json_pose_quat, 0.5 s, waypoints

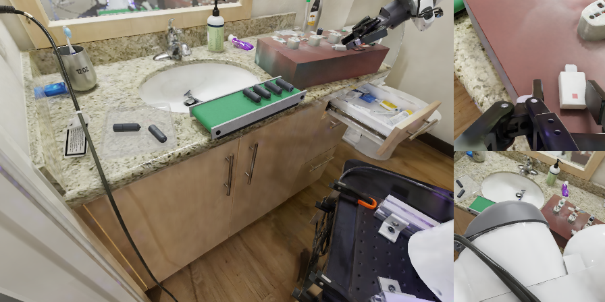R 560 300 117, -31 69 -66, 92 39 -2, 41. Camera -309 314 354, 65 30 -70, 45 -89 4
{"arm": {"position": [0.560, 0.300, 0.117], "rotation": [0.351, -0.506, -0.756, -0.221], "gripper": 0.041}}

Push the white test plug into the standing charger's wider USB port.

{"arm": {"position": [0.567, 0.308, 0.110], "rotation": [0.354, -0.508, -0.750, -0.234], "gripper": 0.042}}
